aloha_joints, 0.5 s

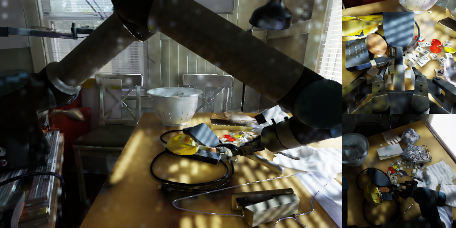R joints -220 -33 63 -71 -60 -163, 626 -190 34, -17 81 -56, 96 27 10, 41. Camera 165 -668 322, 40 88 -27, 91 -41 0
[-3.844, -0.574, 1.102, -1.244, -1.041, -2.845, 0.48]

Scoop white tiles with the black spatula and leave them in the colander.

[-3.844, -0.568, 1.105, -1.251, -1.041, -2.846, 0.48]
